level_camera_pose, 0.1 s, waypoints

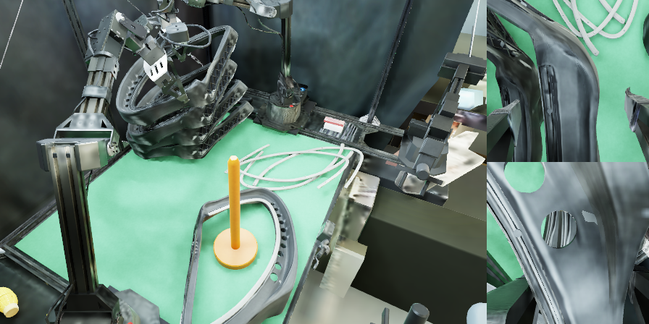R -213 422 987, -9 97 22, -43 -23 87, 53. L -162 412 721, 53 82 21, 33 3 -94, 76. Camera 723, 0 68 73, 100 -1 0
R447605497491597522457477587053 L460603430553582521533503406076

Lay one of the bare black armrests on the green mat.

R447605497491597522457477587012 L464609432553582521533503406076
